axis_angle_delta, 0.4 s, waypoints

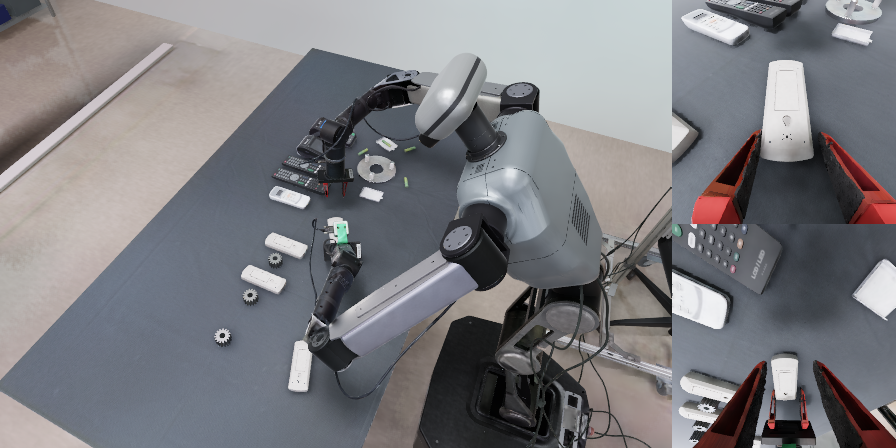R 443 -114 83, -4 8 -100, -87 -48 0, 44. L 366 21 11, 36 -67 -64, -88 -48 1, 61. Camera 25 835 1167, 26 -59 -76, -91 -40 0

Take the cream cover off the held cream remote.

right position: 0.0 0.0 0.0; gripper: 4.5
left position: 0.5 0.3 0.3; rotation: 0.35 -0.76 0.55 0.7; gripper: 6.2
